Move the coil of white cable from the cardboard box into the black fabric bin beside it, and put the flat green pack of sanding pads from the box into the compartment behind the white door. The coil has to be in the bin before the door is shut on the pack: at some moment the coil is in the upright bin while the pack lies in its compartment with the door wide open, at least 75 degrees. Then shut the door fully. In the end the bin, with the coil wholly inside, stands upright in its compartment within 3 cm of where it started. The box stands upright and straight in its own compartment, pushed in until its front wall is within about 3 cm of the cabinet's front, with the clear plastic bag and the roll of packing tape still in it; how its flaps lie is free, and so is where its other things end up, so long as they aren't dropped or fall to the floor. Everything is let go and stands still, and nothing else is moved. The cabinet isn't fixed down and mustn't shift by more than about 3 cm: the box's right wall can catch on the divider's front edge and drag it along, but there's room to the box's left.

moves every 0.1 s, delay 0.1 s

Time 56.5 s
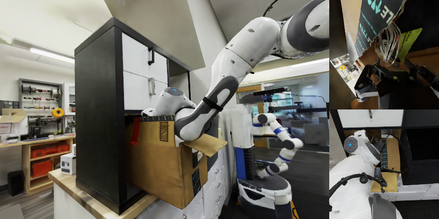C497 R476543417460572557513566426085e592455327

R496504503502501498460
R497503503502501498460
R498503503502501498460
R499506503502501498460
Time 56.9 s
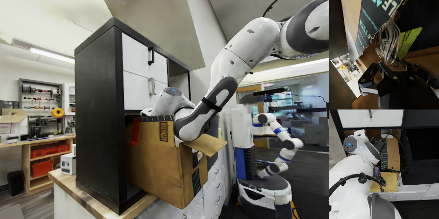C497 R475542417461572557513566426060e591455326

R499506503502501499460
R500506503501500499460
R500506502501500499460
R501506502
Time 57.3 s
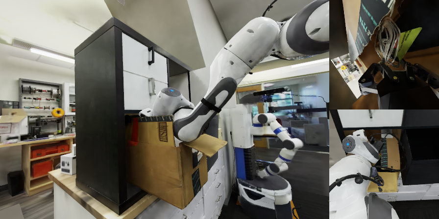C497 R475543417462571559513567427058e590456326

R502505502
R502505501
R502505501
R502505501
R502505501
R502505501
R502505501
R502505501
R502505501
R502505501
R502505501
R503505501
R503505501
R503505501
R503505501
R503505501
R503500500
R504495500
R505490499
R506485498
R509479494499500499490
R513472490498499498490
